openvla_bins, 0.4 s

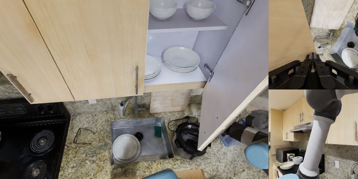R 392 155 745, -51 -24 83, 26 87 41, 1. Camera 1432, 0 -66 -75

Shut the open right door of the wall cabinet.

110 122 132 128 136 137 0
